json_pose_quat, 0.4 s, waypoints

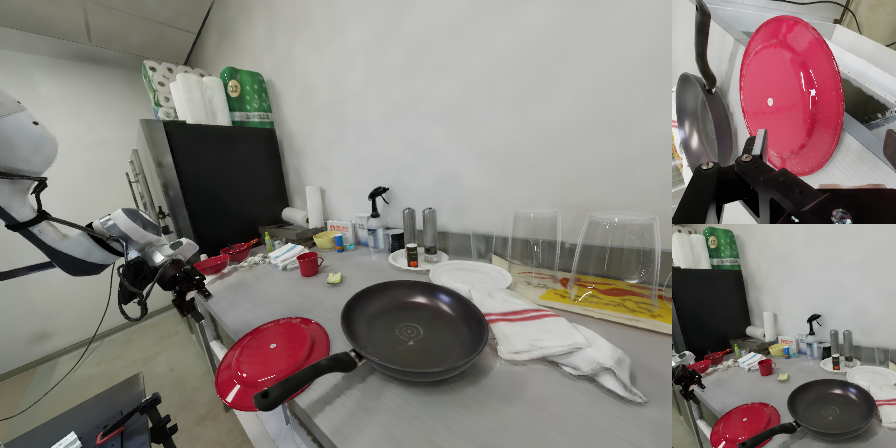R 351 67 103, 23 -73 -64, -27 58 -77, 84. Camera 271 -539 393, 67 71 -22, 70 -70 -13
{"arm": {"position": [0.351, 0.067, 0.103], "rotation": [0.047, -0.173, 0.889, -0.422], "gripper": 0.084}}

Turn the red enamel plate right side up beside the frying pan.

{"arm": {"position": [0.369, 0.036, 0.018], "rotation": [0.142, -0.198, 0.782, -0.573]}}
